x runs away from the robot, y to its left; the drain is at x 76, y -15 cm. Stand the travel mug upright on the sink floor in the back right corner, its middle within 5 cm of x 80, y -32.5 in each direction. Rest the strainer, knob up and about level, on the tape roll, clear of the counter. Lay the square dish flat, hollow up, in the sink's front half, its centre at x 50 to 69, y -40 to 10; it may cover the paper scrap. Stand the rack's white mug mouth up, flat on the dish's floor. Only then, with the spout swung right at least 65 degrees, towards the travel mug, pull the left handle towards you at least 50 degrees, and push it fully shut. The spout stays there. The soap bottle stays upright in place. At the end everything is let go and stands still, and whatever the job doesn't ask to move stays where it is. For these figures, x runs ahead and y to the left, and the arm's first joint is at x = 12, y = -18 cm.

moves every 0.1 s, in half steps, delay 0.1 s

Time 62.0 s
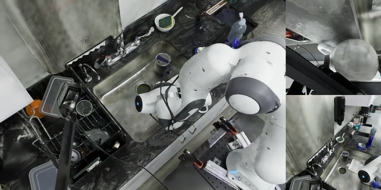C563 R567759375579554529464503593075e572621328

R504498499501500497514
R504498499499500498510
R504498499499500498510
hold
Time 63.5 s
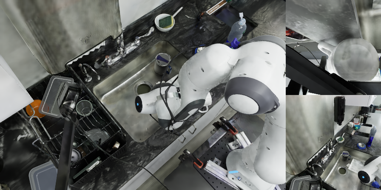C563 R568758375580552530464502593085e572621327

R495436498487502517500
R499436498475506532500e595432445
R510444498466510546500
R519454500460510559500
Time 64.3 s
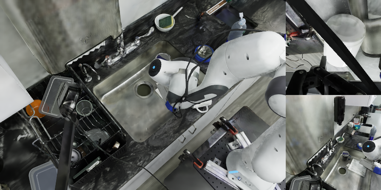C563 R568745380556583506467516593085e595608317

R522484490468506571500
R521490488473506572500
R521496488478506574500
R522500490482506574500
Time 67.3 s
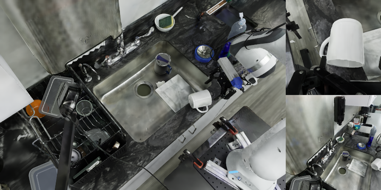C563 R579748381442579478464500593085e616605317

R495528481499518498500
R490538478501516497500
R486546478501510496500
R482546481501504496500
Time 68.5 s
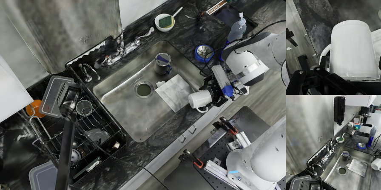C563 R573757377439577482472501596085e608607323

R503506501
R504506501502500495460
R504506499502500495460
R504504499501500497460
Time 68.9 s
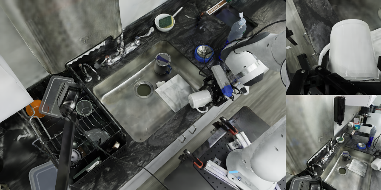C563 R573758377440578482472500596079e607607323

R503504497501500497460
R505504496501502497460
R505504496501502497460
R505504496
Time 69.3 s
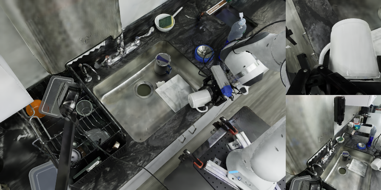C563 R573758377440578482472500596077e607607323

R505504496
R507504495
R507504495
R507498495
R507494495
R504468499
R499440503
R491410512501500496490
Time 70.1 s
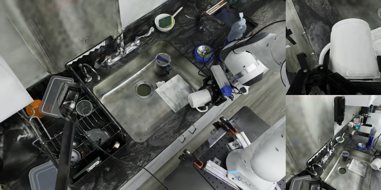C563 R574757378442580482471500596077e609607321

R480384520503500497490
R471396544510500486490
R468416565516500475490
R468456584523498458490
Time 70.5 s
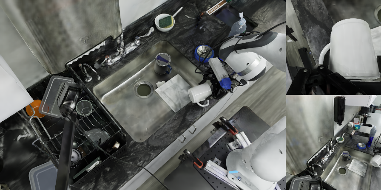C563 R571746384450585484469499595077e614605315

R471488596525496446490
R472512599525494440490
R473526601524494438490
R475536596526494435490
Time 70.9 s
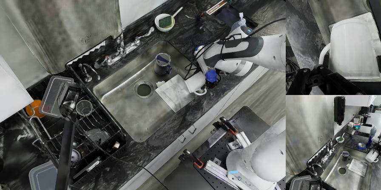C563 R566745396475597496464495593077e610605315

R476538592527494433490
R473538578527494433490
R471534568529494434490
R470532553529494434490
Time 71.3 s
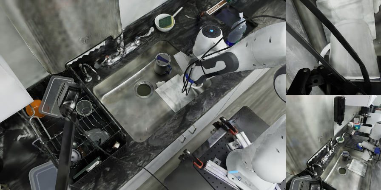C563 R561751406508599509457495590077e597609322

R477528542531496432490
R479526529532496429490
R477522523536496428490
R477528519536494430490
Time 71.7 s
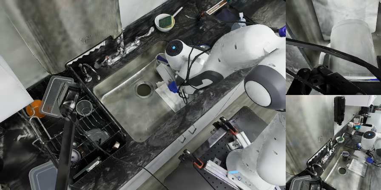C563 R555758406537590522452498587077e581615325

R478534521537494431490
R486546526532496442490
R490556531529496451490
R500576536522498467490
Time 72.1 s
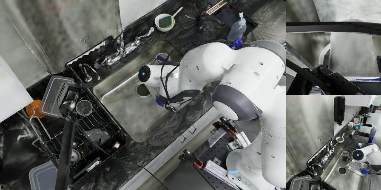C563 R550767403559573534448502586077e563627324

R508588540517498477490
R512580540514500484490
R510570541511500490490
R507548538509500495490
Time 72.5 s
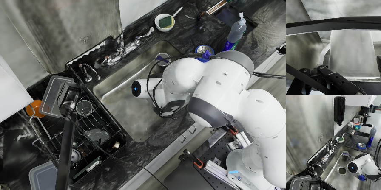C563 R551782403564567537448502585077e552639326

R504532535507500495490e476544509
R505514532508500497490e484530502
R506504528506500498490
R506498523506502498490
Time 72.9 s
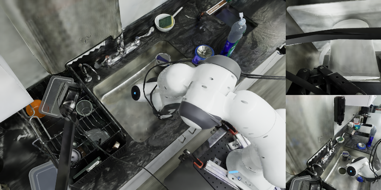C563 R550788405565566539447502585077e548645327

R507500519
R509500518
R508500516
R510500516
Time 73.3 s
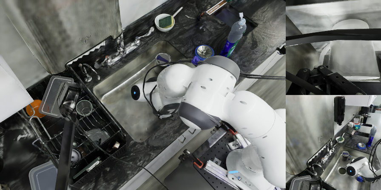C563 R550788406565566539447501585077e548646327

R510500516
R510500516
R509500514
R508500510
R506500504
hold
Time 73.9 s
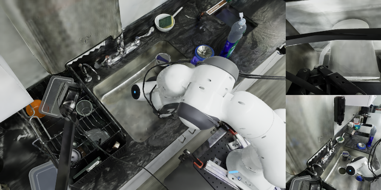C563 R551788408565565540448501585077e547647327

hold
hold
R502500499500500500514
R502500499500500500508
R502500499500500500508
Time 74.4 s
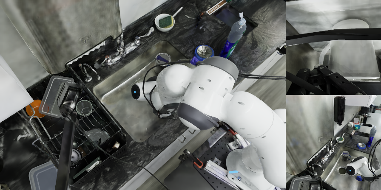C563 R551788408565564540448501585083e547647327

hold
R498494501
R496492501
R496492499
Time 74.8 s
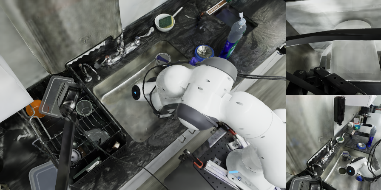C563 R551789408566564540448501585085e547648327

R497492499
R499492498
R501492497
R501492497
R498490494
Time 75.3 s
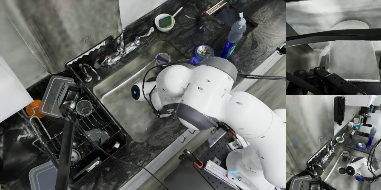C563 R551788408565564540448500585085e547648327

R495488491
R486478484
R477470477
R459446464
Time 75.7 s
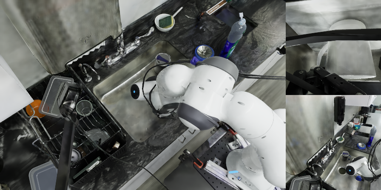C563 R548787408564565541447499585085e548646326

R446426451e512456455
R431404444496496495500e519442446
R421390441496490495500
R423382458496466495494
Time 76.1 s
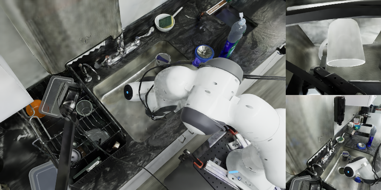C563 R540778403563565542447498585085e549641321

R427380473494446496494
R438380488494428494490
R448384491492420495495
R448386491492414495491
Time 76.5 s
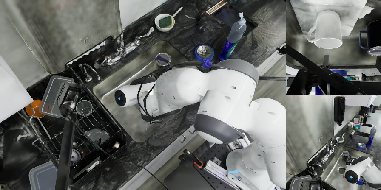C563 R525761400551565557427498568075e555630314

R445386490490410497495
R435376490490400497490
R424364489490392495495
R422362490490396495490
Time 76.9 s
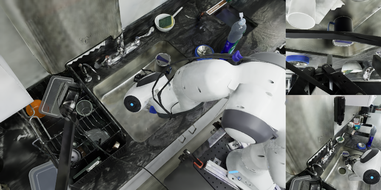C563 R511742401516566574402500522063e571617311

R423364492492402495494
R427376499494414496492
R432388505496424495495
R433404515500436494500
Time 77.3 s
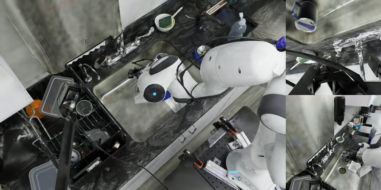C563 R498723400482569570403498477053e587609312

R430414525502446495500
R419420540505454496500
R409428550505458496500
R412464562504468494500
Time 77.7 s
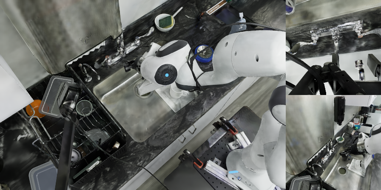C563 R489712402467570563410497456053e591608314

R418502572504476494500
R430542570505486492500
R439564567505490492500
R446566558504494494500
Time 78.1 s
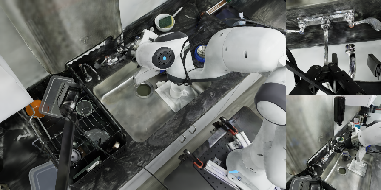C563 R480709411461570560415498447053e584611317

R452558551504494494500
R461544544505496496500
R468532535505496496500
R475522526
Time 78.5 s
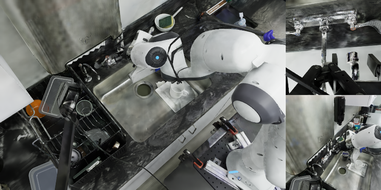C563 R477715415461570560416499446053e576615319

R480514520
R486512516
R490510514
R497512514501496497492
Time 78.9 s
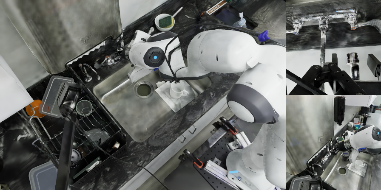C563 R475716416461570560416500446053e574617320

R503512514501496497492
R514512516499492498490
R527514516501490496495
R551516522500486494500
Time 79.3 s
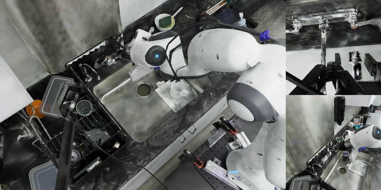C563 R476715417459570559417498445040e575616321

R572516527499484492500
R591516540498482490500
R606516551498482488500
R605514562498486488500
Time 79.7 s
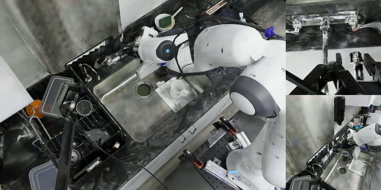C563 R483716419454571553422497437040e580616325

R585508554500490489500
R573506550501490491500
R551504537501492491500
R543506538499490492500
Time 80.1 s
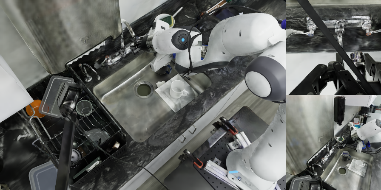C563 R493717427453572550426498433040e589615333

R538504535499492492500
R545504550499490492500
R550506567497486492500
R551510582497484492500
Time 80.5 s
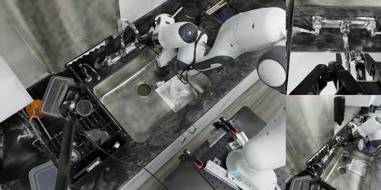C563 R498716431453574548429500430040e599615339

R543510589496484495500
R531510593494484496500
R516510586495486498500
R506510575496488499500
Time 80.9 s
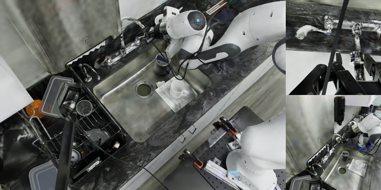C563 R505716441452576544434502425040e609619347

R498508560496490499500
R494506547496494501500
R494504536
R496502529
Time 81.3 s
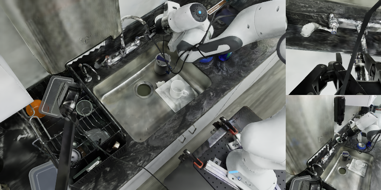C563 R505717446450576541437501422040e614623353

R498500524
R500498523
R501498521
R500498519
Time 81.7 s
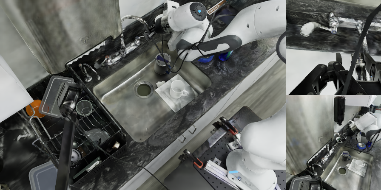C563 R505717447450577541437501422040e614624354

R502498516
R502498510
R499498504
hold
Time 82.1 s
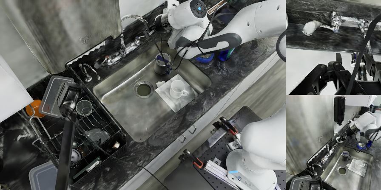C563 R505717449450576540437500422040e615625356

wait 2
R501500496
R501500496
R501502496
R501502496
R501502496
R501502496
R501502496
R501502496
R501502496
R501502496
R502502495
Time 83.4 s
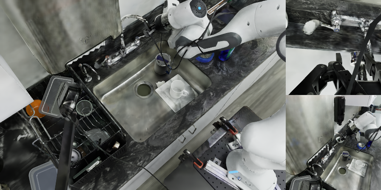C563 R505717449450576540438500422040e615626356

R503502497
R504500499
R504500499
R504498501
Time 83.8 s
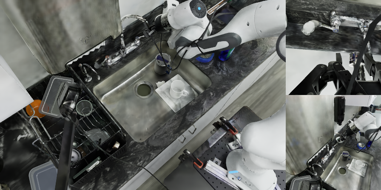C563 R505717449450576540438500422040e616625355

R504498501
R509492497
R512484493
R526464482499500498510
R539446471498500501510
R532448448491508505513
R522460431484518510505
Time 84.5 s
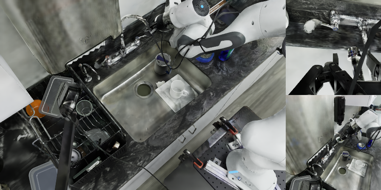C563 R507711446449576540437498423051e618622352

R483500400468536522500
R447532377453554534500
R417548368445564543500
R401552374444570546500
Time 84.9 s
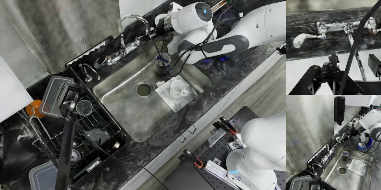C563 R502715430447577534424475440055e614618346

R388550396445572547500
R376546415445574547500
R358546436444572550500
R343552448441570549500
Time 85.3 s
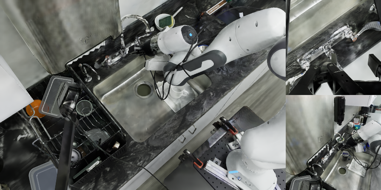C563 R486724415441574533419444481055e598618343

R336556463443566548500
R330568476444562546500
R347576495456548537500
R364582511466536529500
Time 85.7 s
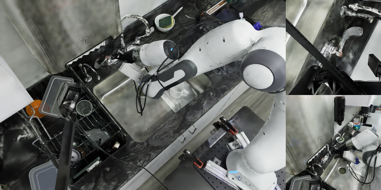C563 R465727408436570533433429521055e581624342

R387582528479522518500
R402582542487514511500
R416576543492508507500
R422572539493504505500
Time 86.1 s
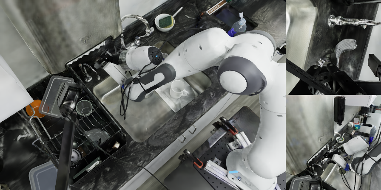C563 R452734411435567534441426532055e571633345

R434568528492502503500
R442564523494502502500
R454558514494502500500
R463554509494502500500
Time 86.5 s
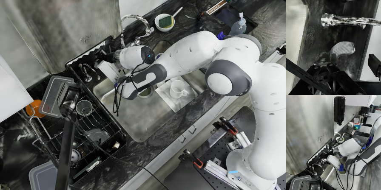C563 R446737415434566535442425532055e566639347

R471550502494500500500
R477546500494500500500
R482544498493500498500
R484544497493500498500
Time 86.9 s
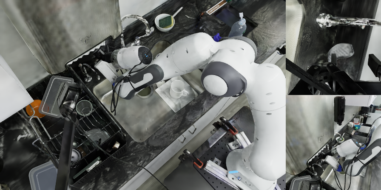C563 R444738416434566535442425532055e564641347

R485544495493500498500
R485544495493500498500
R488540496
R490530497
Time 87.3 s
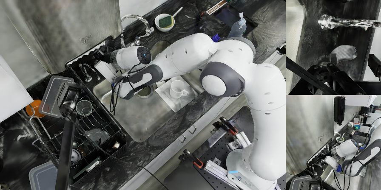C563 R443742416434567534442426534055e563643348

R494516500
R496502501
R498494501
R502490499
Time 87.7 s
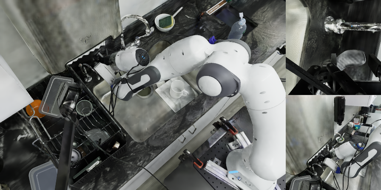C563 R442744416434568533442426535055e562645349

R503494497
R504496494
R504498494
R504498494
R505498496
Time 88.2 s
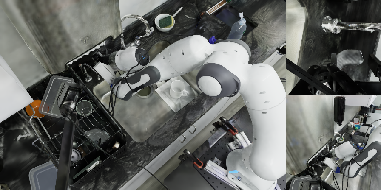C563 R442744416434567533442426535055e562646349

R505498496
R505498496
R505498496
R506498498
R508498497
R506498498
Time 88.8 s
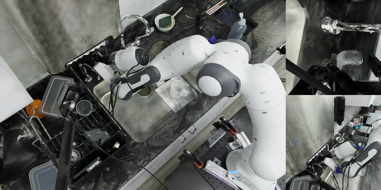C563 R442744416434567533442426535055e562645349

R506500498
R504500501
R504502501
hold
